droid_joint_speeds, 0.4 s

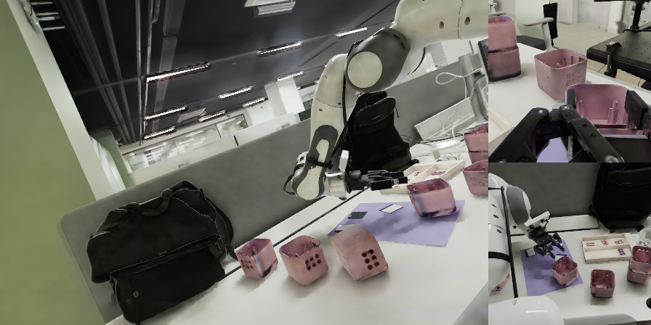R joints 17 65 -4 -69 -33 64 -27, 487 -50 123, -69 -71 -16, -72 70 -1, 50. Camera -83 600 399, 95 -30 -7, -31 -88 -36

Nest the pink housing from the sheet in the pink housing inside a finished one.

[-0.26, -0.61, 0.11, -0.69, 0.11, 0.75, 0.04, 0.56]
